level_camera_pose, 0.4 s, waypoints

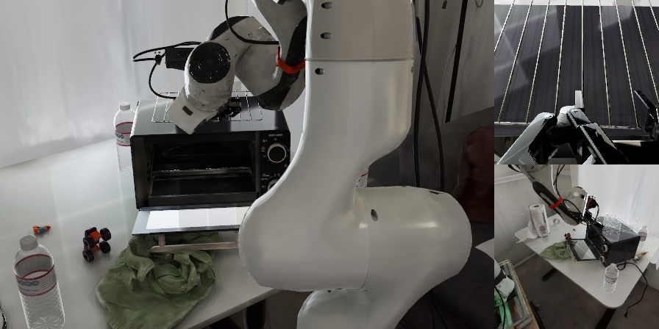R -86 534 1154, -7 63 77, 100 0 10, 51. Camera 767, 0 49 87, 100 0 0
R478633539493563577600500510051

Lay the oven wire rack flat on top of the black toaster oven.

R479636540492565575599499512010
